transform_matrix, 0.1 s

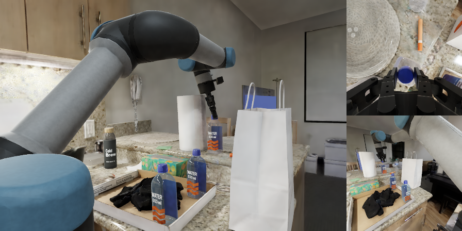R 804 194 303, 13 -22 -97, -86 -50 0, 29. Camera -86 -268 366, 78 62 -6, 62 -78 -3
matrix: 0.485 -0.864 0.133 0.804 -0.835 -0.503 -0.223 0.194 0.260 -0.002 -0.966 0.303; gripper: 0.029

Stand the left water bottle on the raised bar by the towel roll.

matrix: 0.487 -0.864 0.127 0.804 -0.836 -0.503 -0.218 0.194 0.252 0.000 -0.968 0.298; gripper: 0.052
